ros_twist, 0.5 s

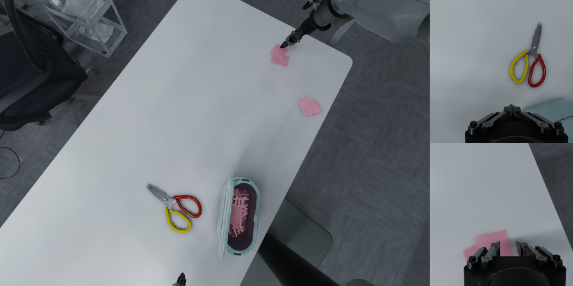R 566 -663 18, 33 4 -94, -11 -99 -8, 31. L 357 163 178, 15 -23 -96, 31 -91 27, 0. Camera 436 -37 762, 12 -18 -98, -77 -63 2

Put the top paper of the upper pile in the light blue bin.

right_twist: {linear: {x: -0.002, y: 0.000, z: -0.012}, angular: {x: 0.00, y: 0.00, z: 0.00}}
right_gripper: {position: 0.030}
left_twist: {linear: {x: 0.000, y: 0.000, z: 0.000}, angular: {x: 0.00, y: 0.00, z: 0.00}}
left_gripper: {position: 0.000}
